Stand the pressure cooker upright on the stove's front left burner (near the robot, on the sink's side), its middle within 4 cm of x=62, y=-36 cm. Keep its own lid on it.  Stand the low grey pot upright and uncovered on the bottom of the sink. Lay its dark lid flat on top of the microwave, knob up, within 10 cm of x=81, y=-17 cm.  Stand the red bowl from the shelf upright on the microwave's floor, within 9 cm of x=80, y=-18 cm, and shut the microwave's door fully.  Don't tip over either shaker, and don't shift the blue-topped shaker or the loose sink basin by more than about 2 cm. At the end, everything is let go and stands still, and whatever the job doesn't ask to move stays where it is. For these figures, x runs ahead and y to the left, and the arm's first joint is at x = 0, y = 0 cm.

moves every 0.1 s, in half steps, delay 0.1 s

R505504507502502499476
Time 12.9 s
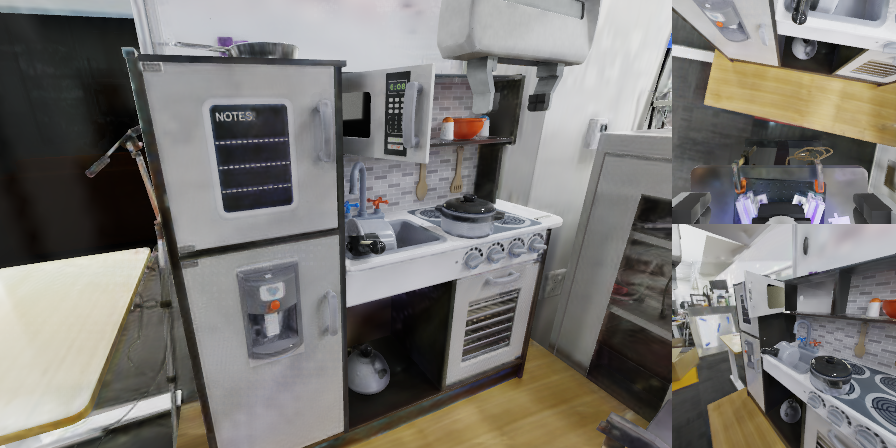C519 R543500341501600498585501553078e603428239

R507506514503502501476
R519516536507506502491
R532526554511510502510
R549544584516516503500
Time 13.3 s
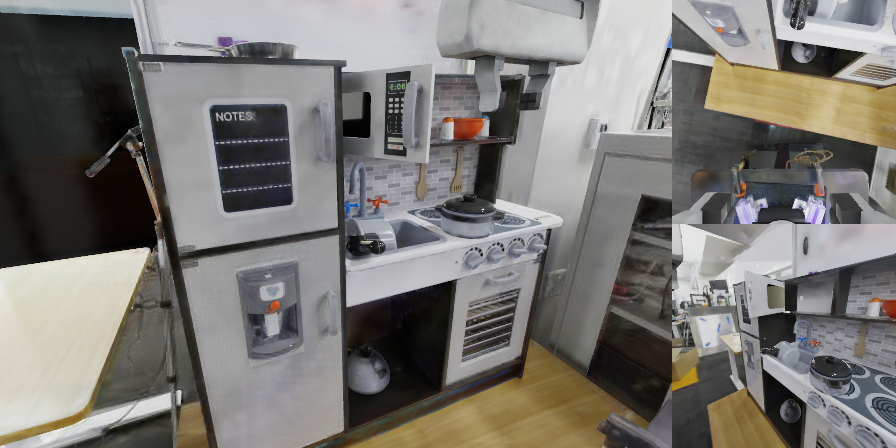C519 R543500343499600500586501551053e602428240

R563558605518520502500
R570570626522522501500
R575578639522524503500
R574580648524524502500
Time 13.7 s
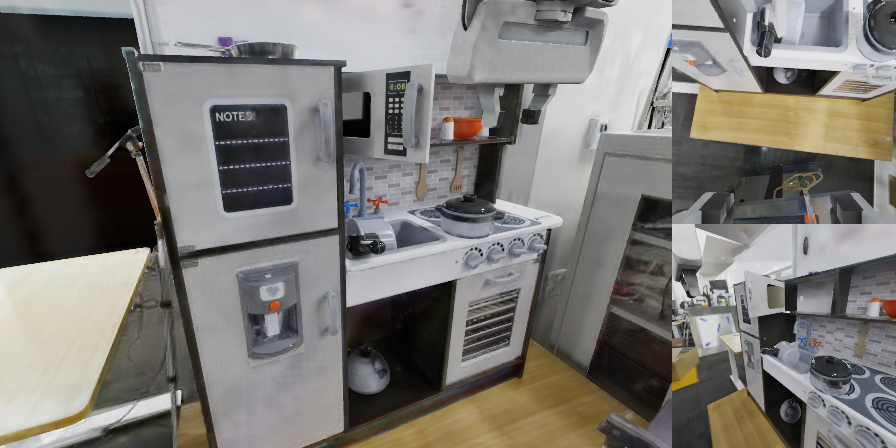C519 R552506360495599515592499540053e598425246

R572582653524524502500
R567580657524526502500
R562576661524526502500
R557572666524526502500
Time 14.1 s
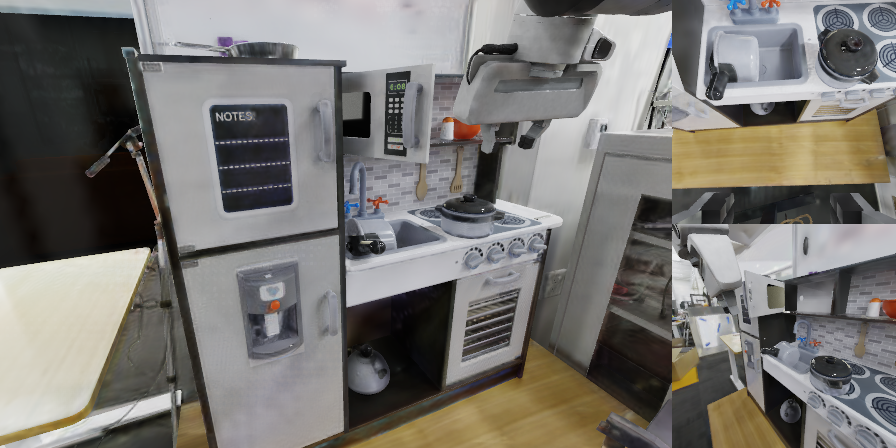C519 R561515379493596528596498529053e591421260

R553572672524528502500
R548574676524528502500
R542574678523530505500
R536572672524528506500
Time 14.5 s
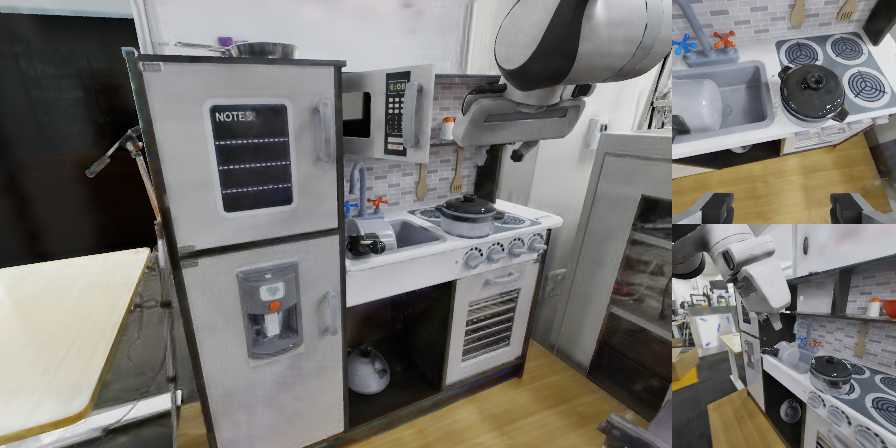C519 R570523402496590543599497517053e585421283

R531568665522528507500
R523560642519522506500
R518550621517518505500
R511538590512514504500
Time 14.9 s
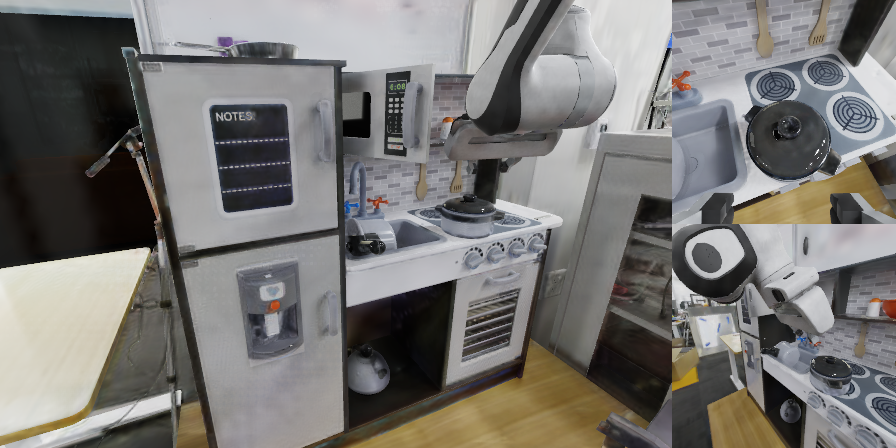C519 R575531423499585553600499503053e578427304

R506526566508510504500
R501516540506508504500
R500510523503506503500
R498506513501504504500
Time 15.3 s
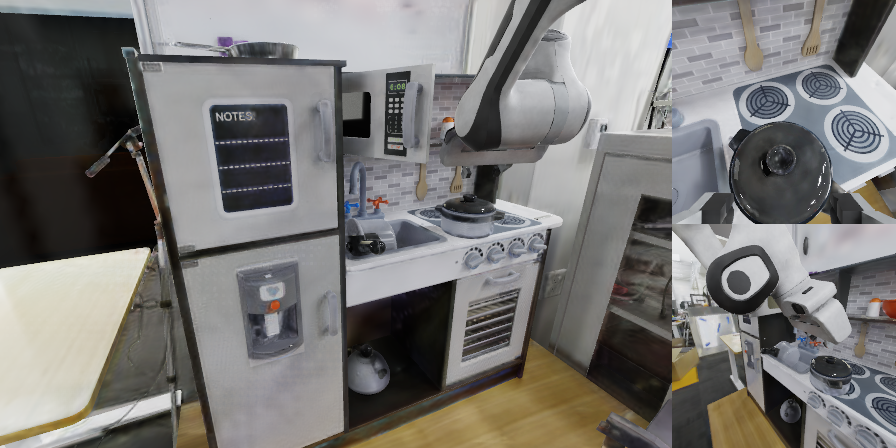C519 R576534432501582557600499500053e576432313

R499508509
R498508507
R498510507
R500510506
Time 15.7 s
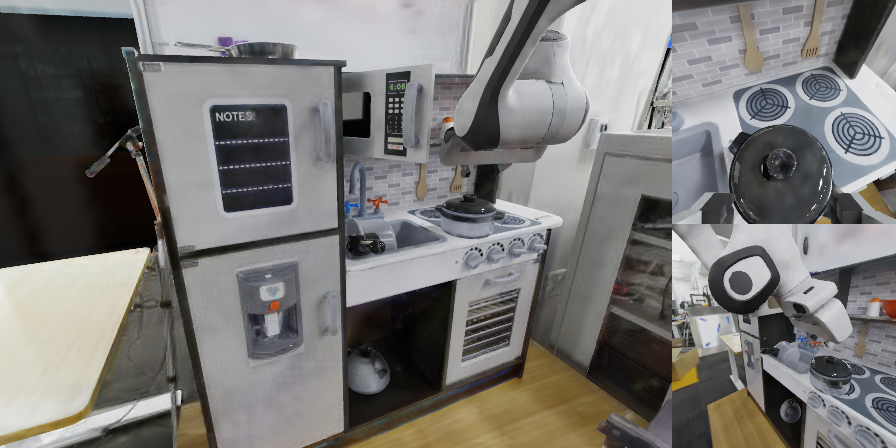C519 R576534433501582557600499499053e576432314

R500508506
R500506506
R499502504
hold
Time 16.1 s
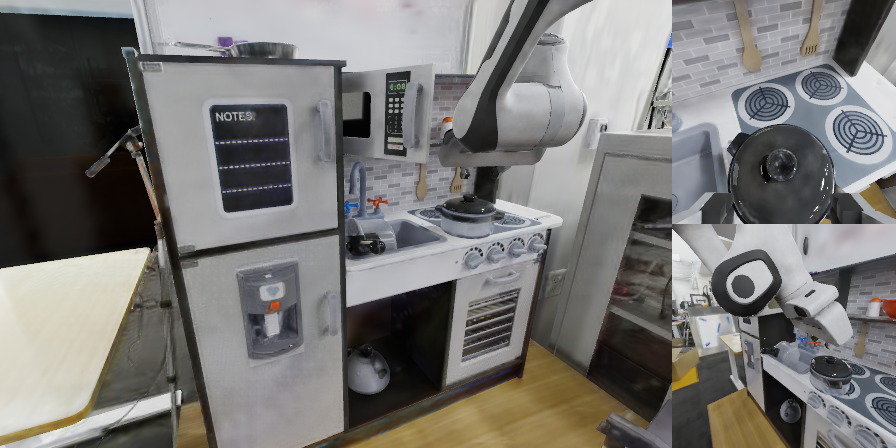C519 R576535433501582557600500498053e577433315

hold
hold
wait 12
R499506503500500500494
R500516511500500500494
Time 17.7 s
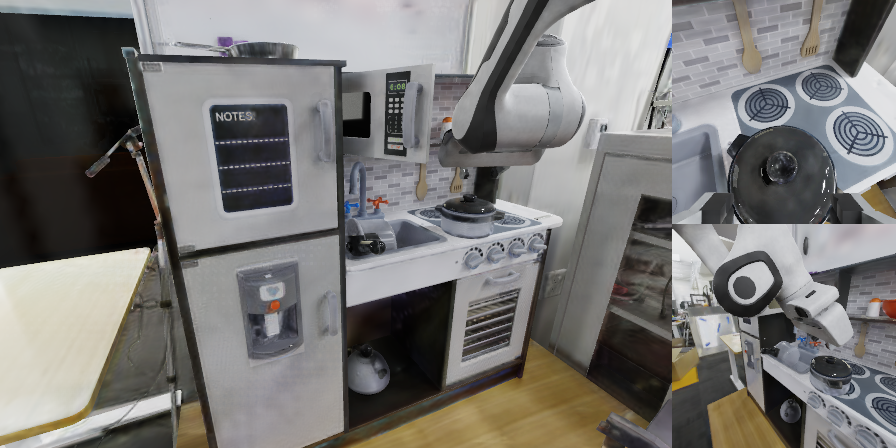C519 R576535434501582557600500498052e576433315

R499538526
R500562542500498500506
R501576555
R505582562
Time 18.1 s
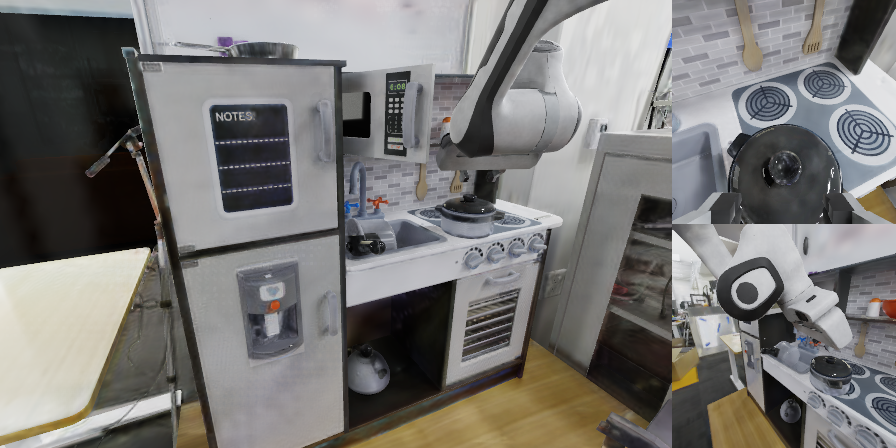C519 R575539436500582557600501498045e576436319

R506572557
R506558551
R503536537
R501518527
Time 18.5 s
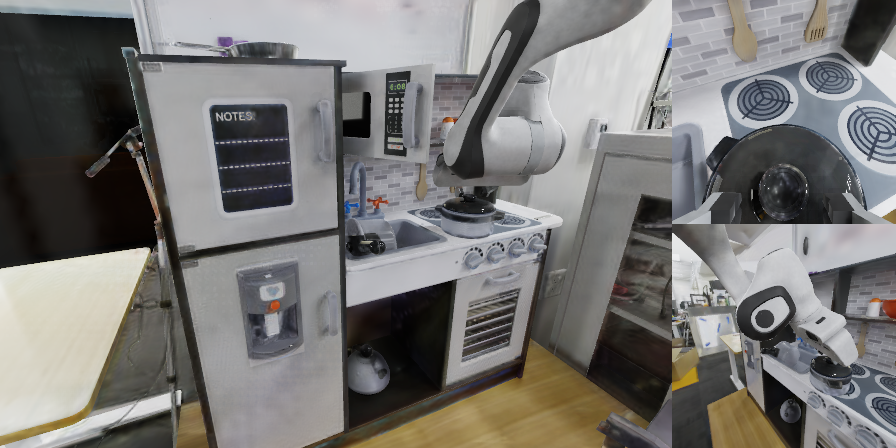C519 R576548441500583556600501498045e577441326

R502508518
R502504512
R503504509
R503506509
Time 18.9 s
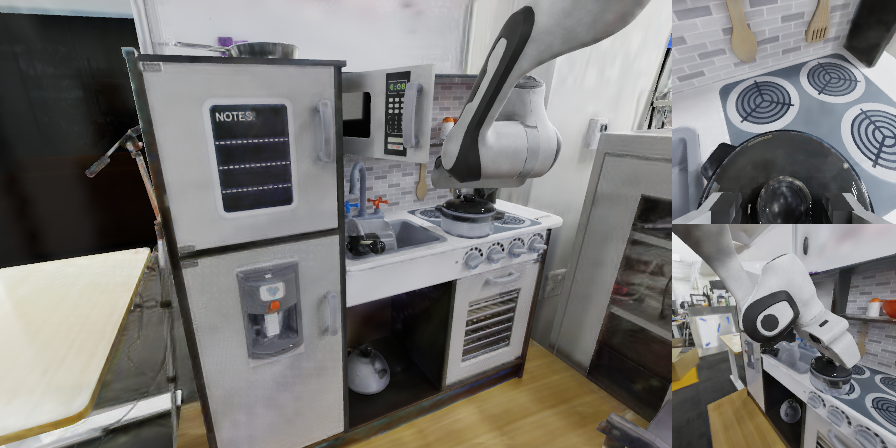C519 R575549443500582557600501498045e577443328

R503506508
R503508508
R501506504
R501504502
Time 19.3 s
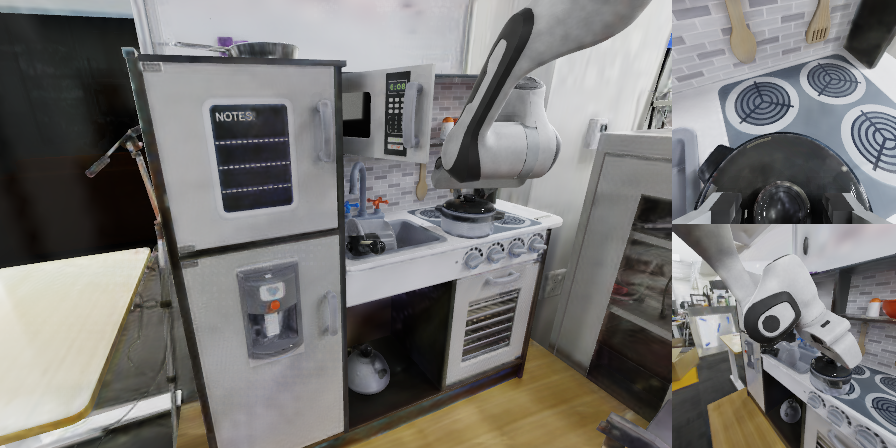C519 R576549444500582557600501499045e577444328

hold
hold
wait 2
R499498498500500500495
R499498498500500500495
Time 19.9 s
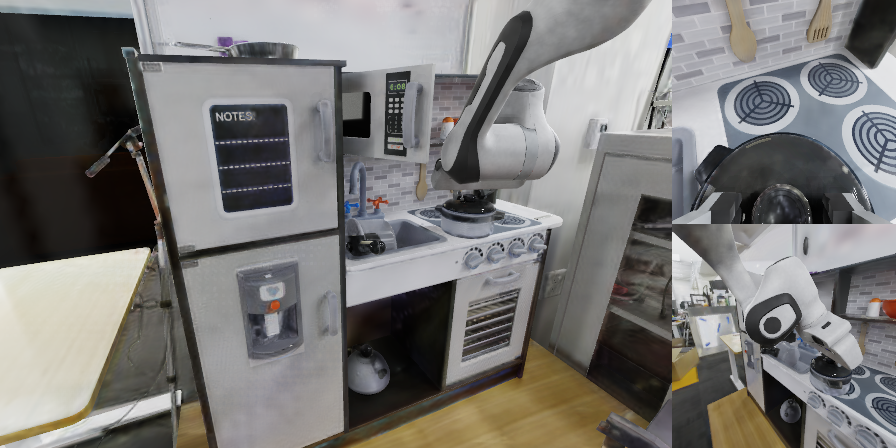C519 R576550444500582557600500499045e577444329

R499498498500500500495
R499498498500500500491
R499498498500500500491
R499498498500500500491
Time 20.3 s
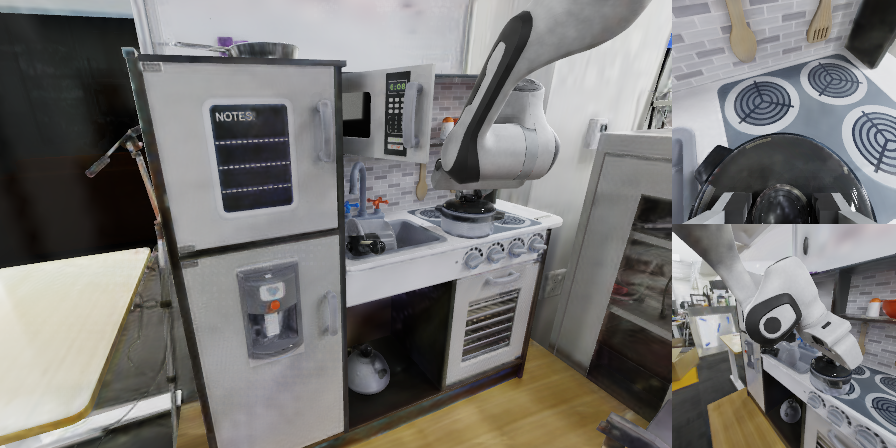C519 R576550444500582557600500499030e577444329

R499498498500500500491
R499498498500500500495
R499498498500500500495
R499506498500500500495
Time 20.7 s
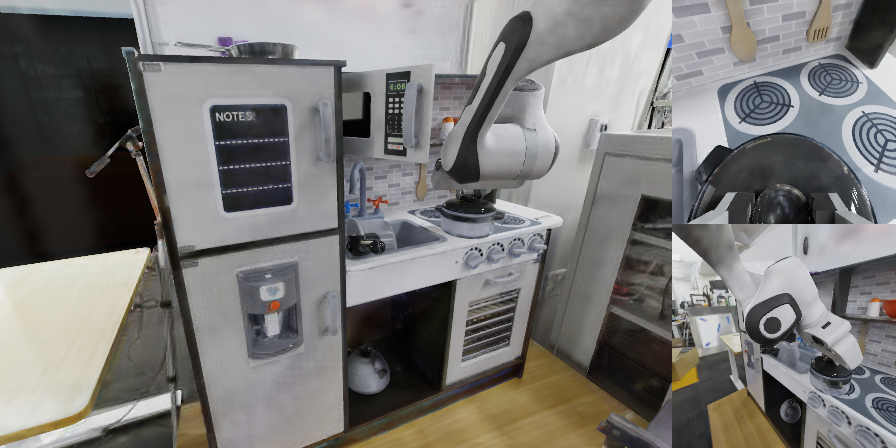C519 R576550444500582557600500499030e577444329

R499512498500500500506
R511514502
R522516507
R538516512
R549516519
R557516524
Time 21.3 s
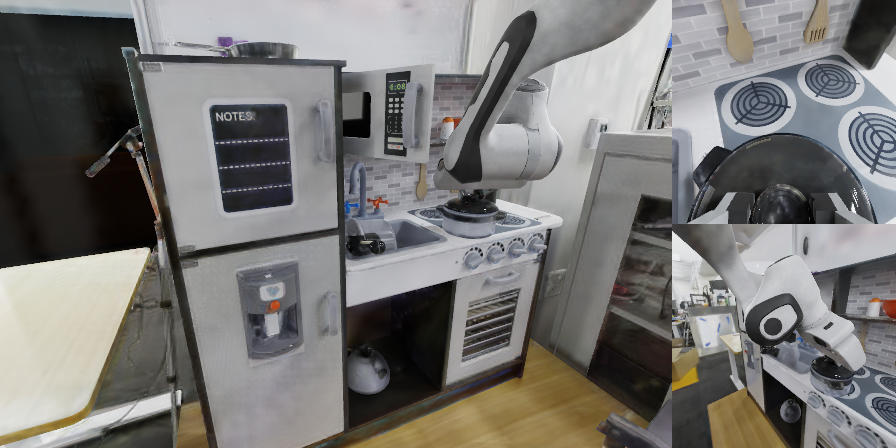C519 R578550444500582557600501499030e579444329

R559516528
R558516530
R555516529
R553516530
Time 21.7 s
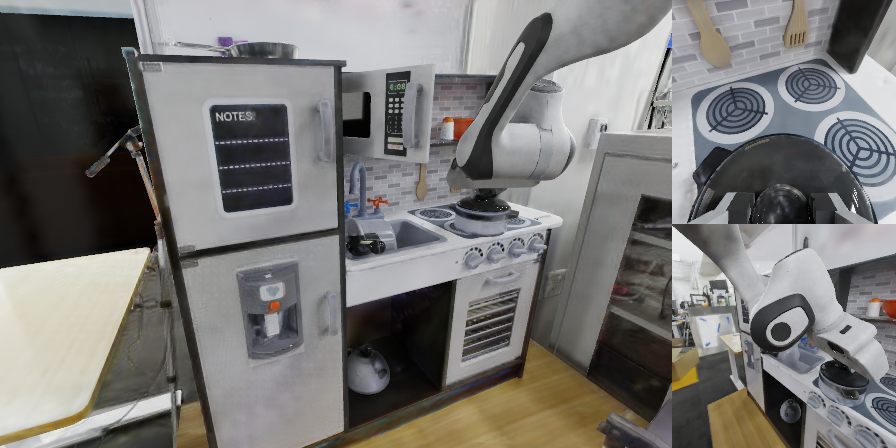C519 R587550447500581558600501498030e584446330

R552516528
R552516528
R553516530
R555516529
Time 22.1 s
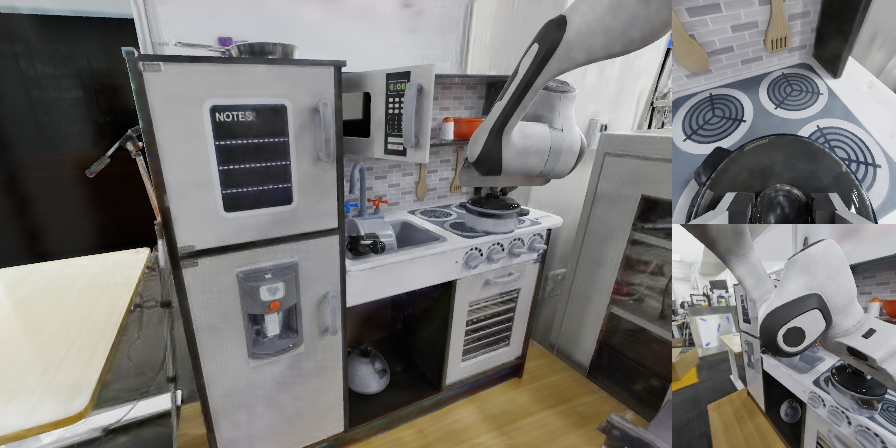C519 R594550450501581558600501498030e589447332

R555516529
R555516529
R553516530
R545516526
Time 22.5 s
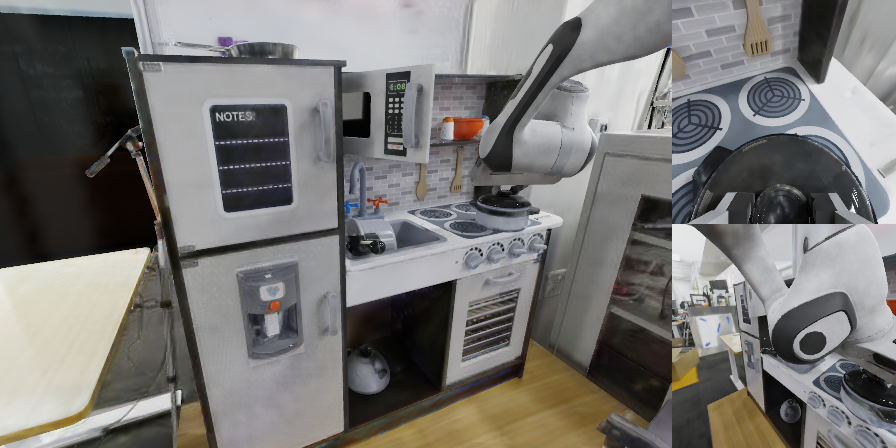C519 R602550453501581558600501498030e594449333

R538516523
R523516517
R511516513
R503516509
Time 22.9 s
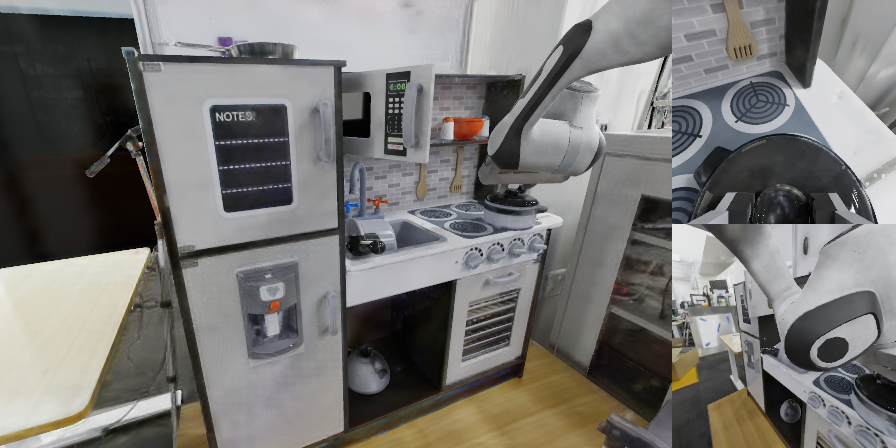C519 R608550456501581558600501498030e598451334

R500516506
R499516504
R501516504
R501516502
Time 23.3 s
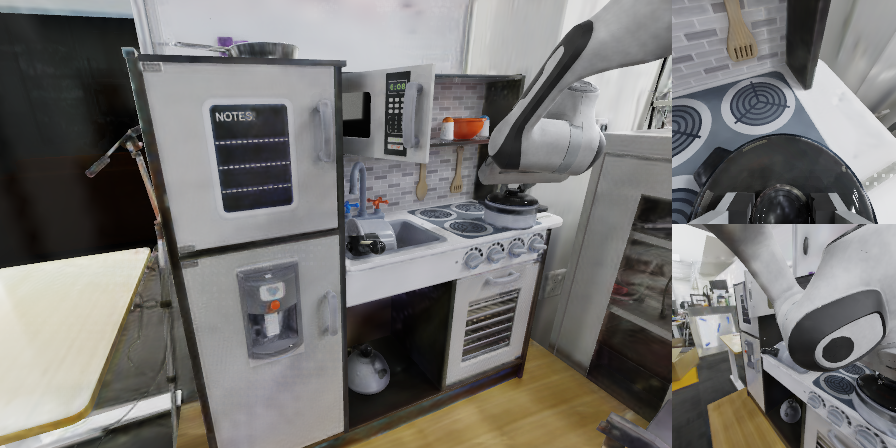C519 R608550456500582558600500499030e598452334

R501516502
R502516499
R502516499
R502516499
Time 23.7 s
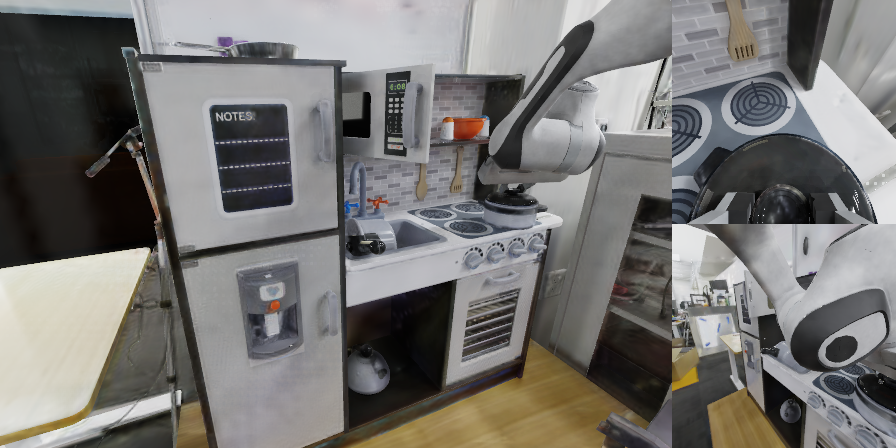C519 R608550457500582558600500500030e599452334

R501516497
R501506497
R501496497
R501466496
R500438494
R495390485
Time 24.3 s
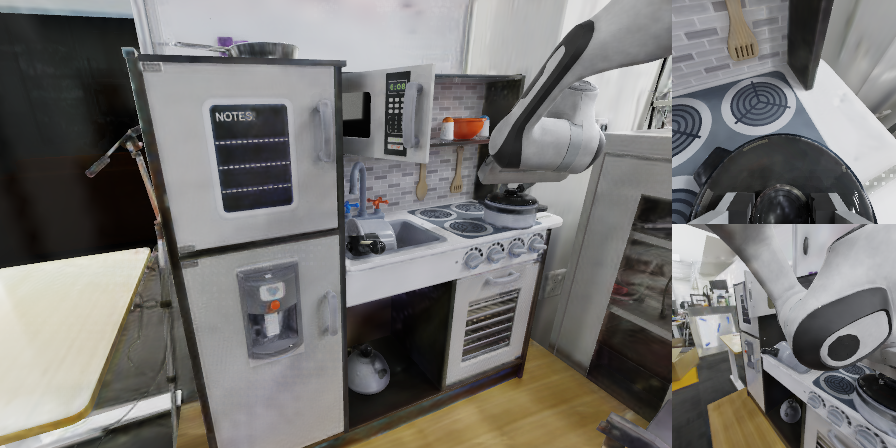C519 R608549457500582557600500500030e598451333

R488348472
R471314460500500500500
R453298447500498500500
R438298435499496503500
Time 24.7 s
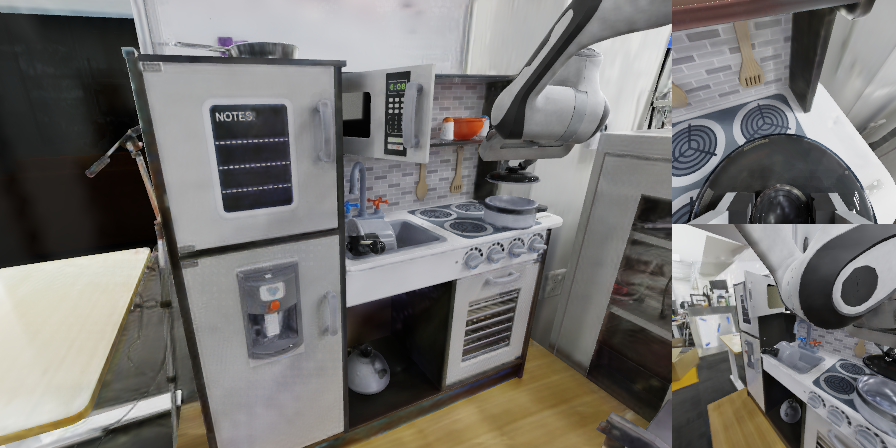C519 R606528458499582558600499502030e596443326

R429306432499496503500
R426314431499496503500
R427320433499496503500
R423326438499496503500
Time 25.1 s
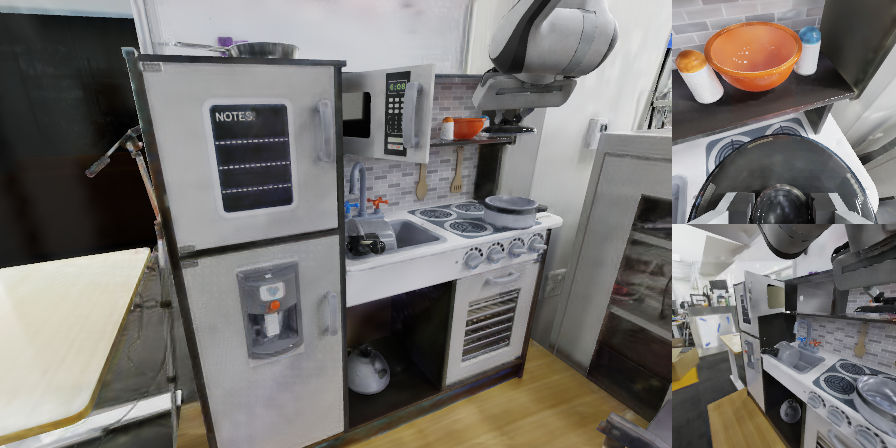C519 R597504454497582557600499507030e592433314

R418328442499496504500
R399336460500494506500
R382344474500492506500
R361370497500490506500
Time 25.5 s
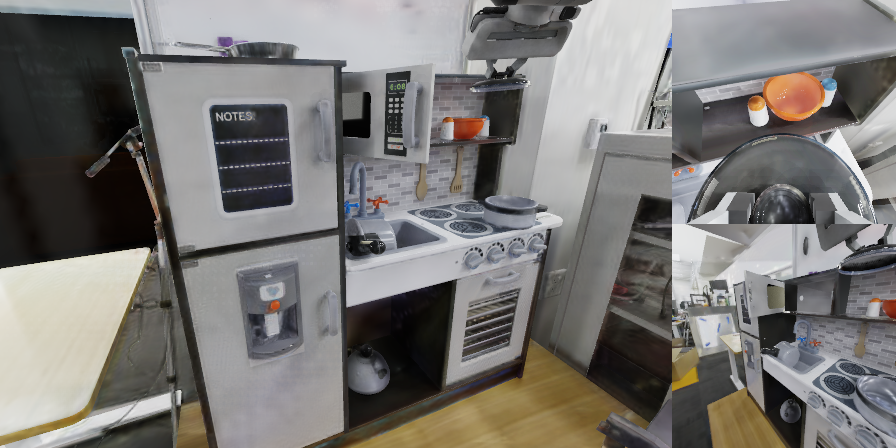C519 R585480449495582557599498512030e587427304

R346394515500490506500
R337428537501490504500
R330456554501490504500
R328480572501490504500
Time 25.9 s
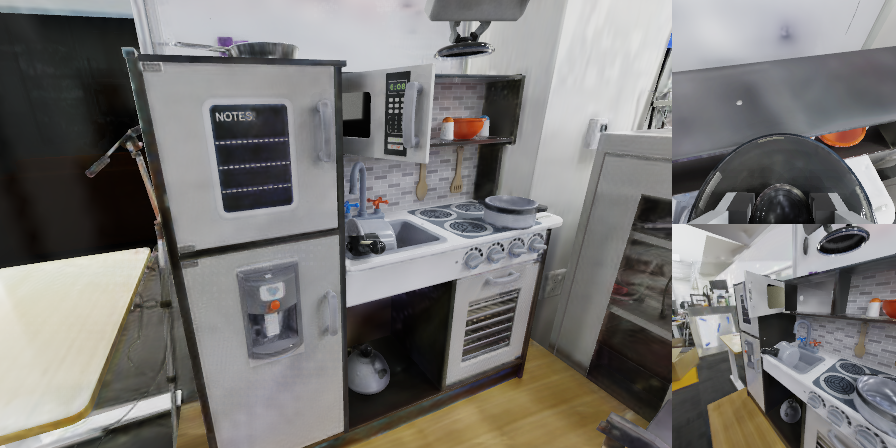C519 R560464451490582556598499520030e582428306

R328494583499492504500
R339496583499492504500
R348494580501492504500
R375488566501494504500
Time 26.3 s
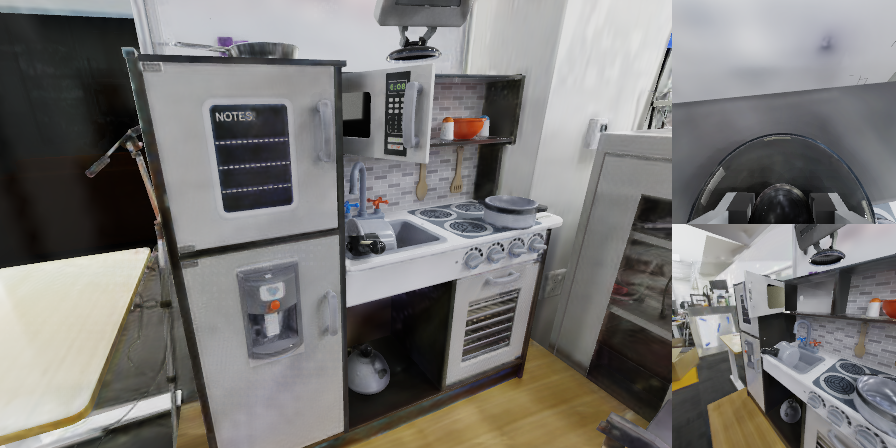C519 R538465460487583554597499526030e578435317

R396484554
R426496537503498503500
R449506525
R468516511
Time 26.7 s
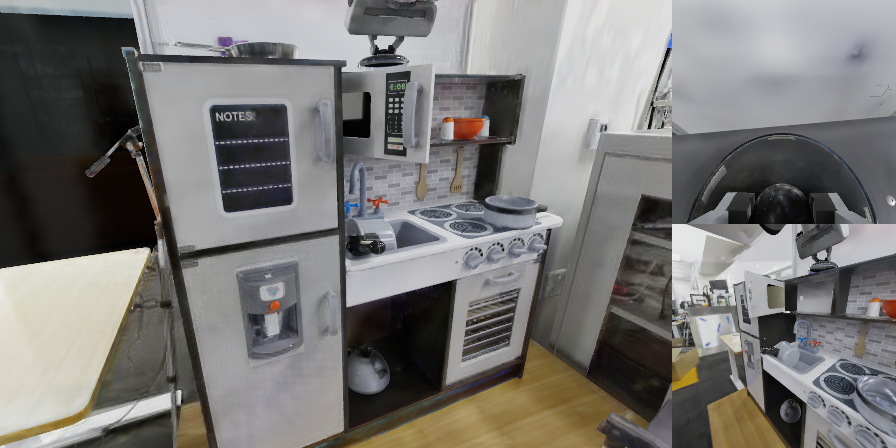C519 R525468468484583553596500529030e572445329

R477516502
R482508496
R482504492
R481502490
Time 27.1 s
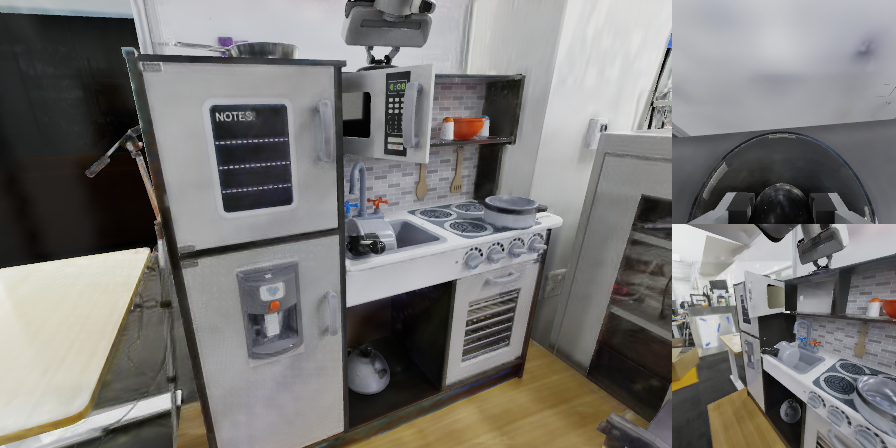C519 R523472470483583554596500530030e571448331

R483502489
R483502487
R483502487
R483502487
R483502487
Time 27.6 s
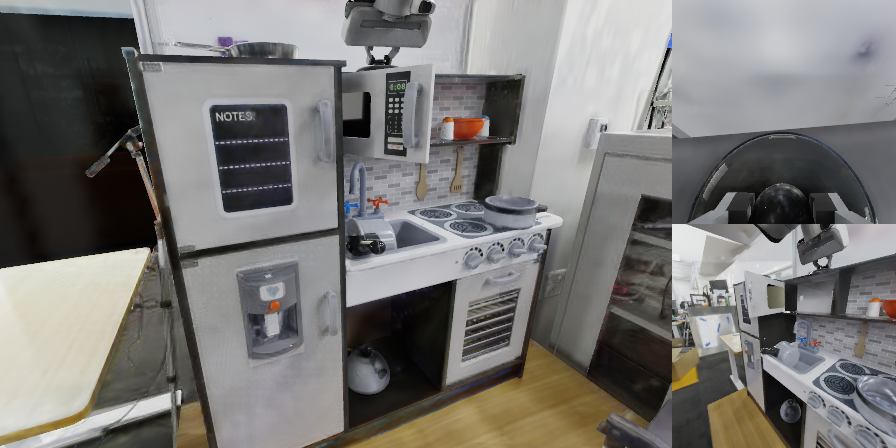C519 R523472470483582554596500529030e571448331

R485502486
R488502485
R492502484
R495502485
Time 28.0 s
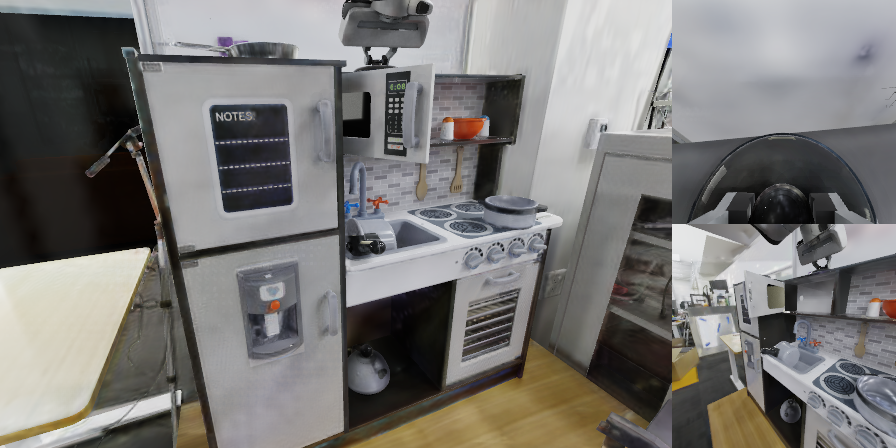C519 R522472470483581556596500529030e571447331

R495502487
R499502490
R500502494
R501502496
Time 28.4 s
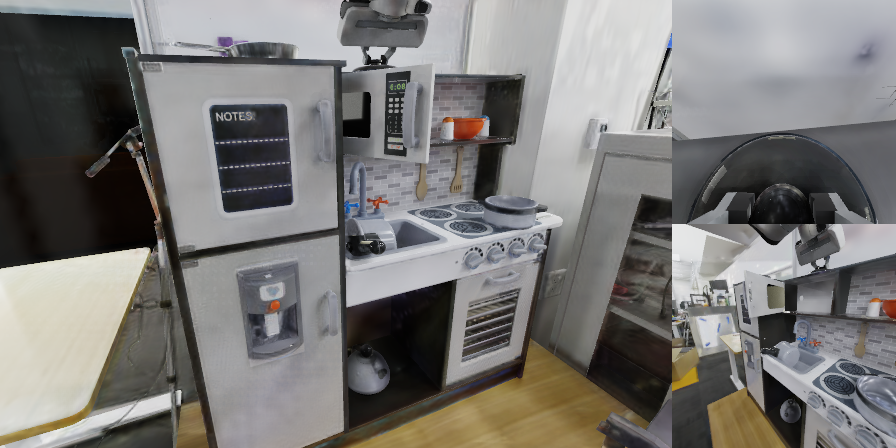C519 R521472469483581556596500528030e571446330

R501502496
R501502496
R501502496497500499520
R501502496497500499520
R503500497498500501515
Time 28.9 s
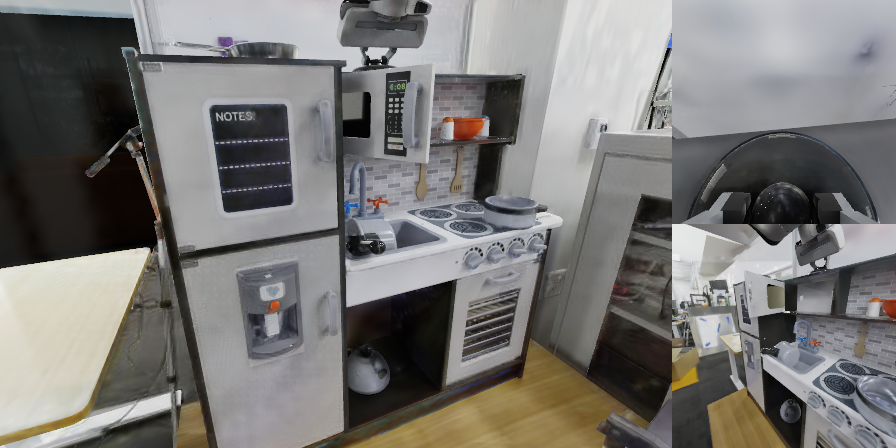C519 R521472469483582555596500529042e570446330

R508496499
R508496499
R508496499
R509488495500500500516
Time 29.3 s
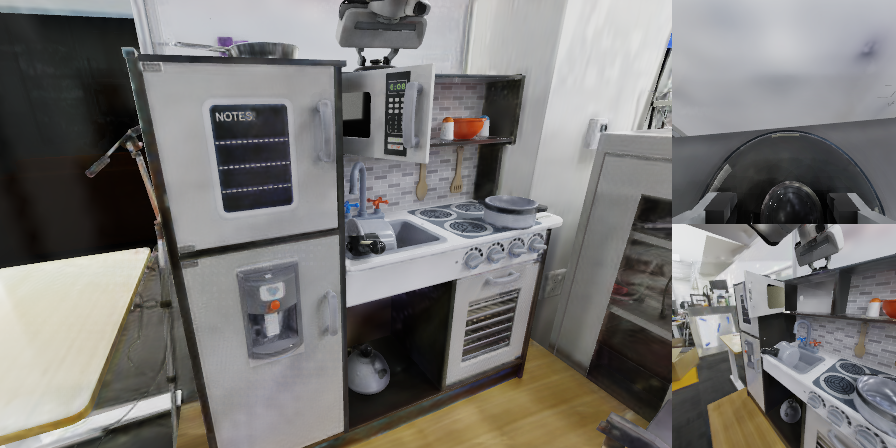C519 R521473469484582555596500529050e570446329

R509480490500500500516
R513456476500500500511
R516432462
R526418448496504508500
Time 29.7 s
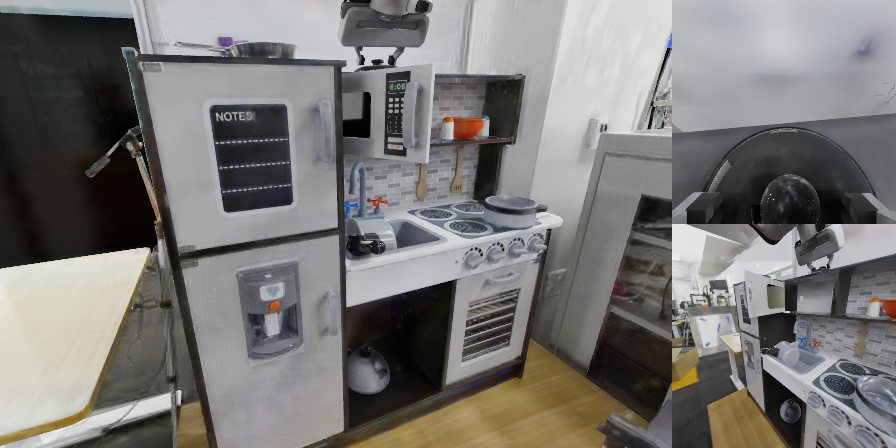C519 R522471467485582555596499528066e571445328

R535416439494508513500
R551442439486516526500
R561468444481522535500
R579492446472532546500
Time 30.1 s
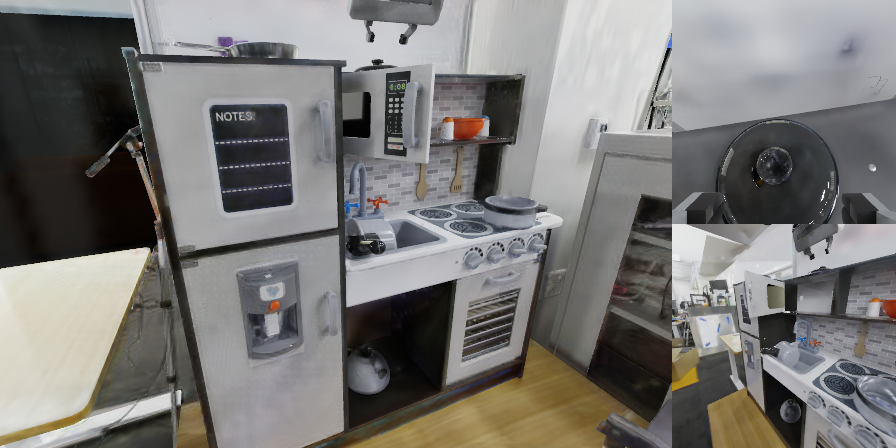C519 R528462460483584552597507522066e574438321

R591506444466540555500
R606510439461548563500
R614508432457554571500
R616512437454558574500
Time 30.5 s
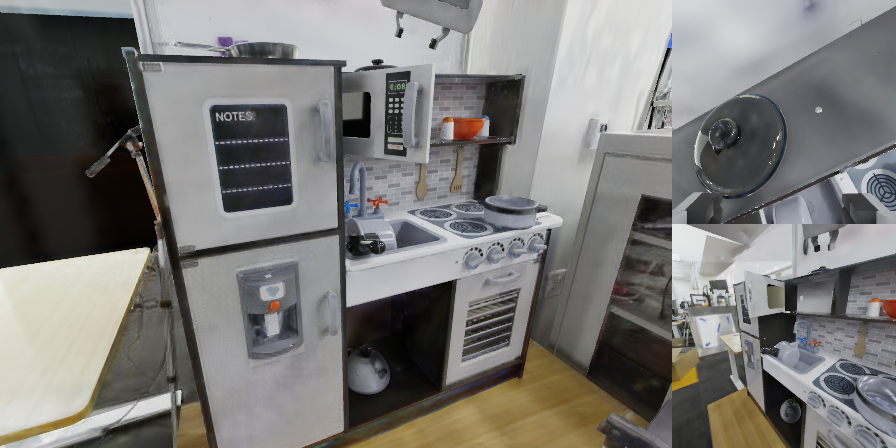C519 R546465452467586539592539491066e581432314

R613514447455560576500
R604526471453560576495
R597534493453560576495
R589546523453560576491
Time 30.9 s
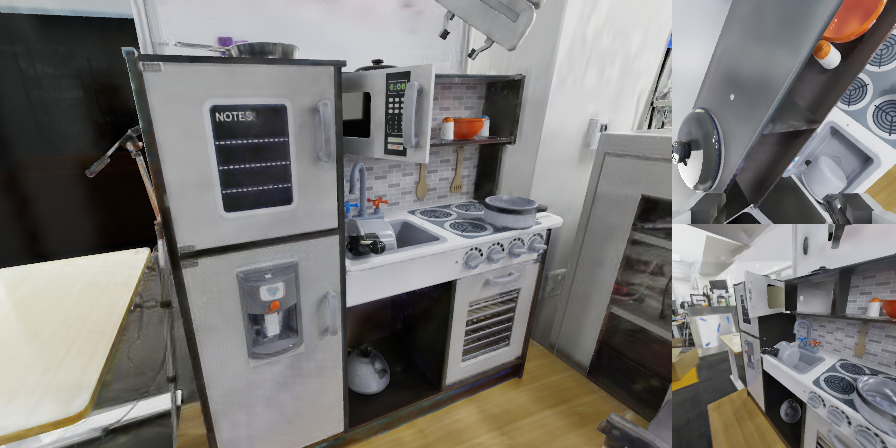C519 R563470445449580531566560455060e587429309

R581554548455560576491
R577562572456560578495
R574570588456560578491
R575570596456558578491
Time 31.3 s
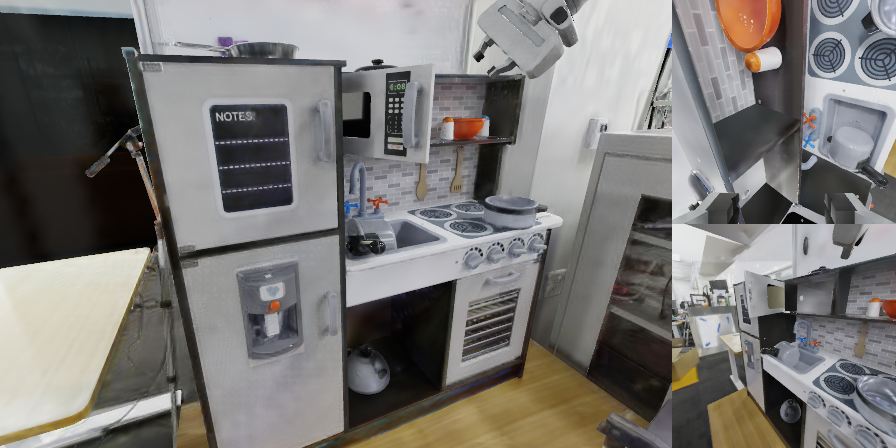C519 R578480447432565533521561423046e593432313

R579564601458558579491
R574552599462552573500
R570544594467548567500
R557530584475540556500
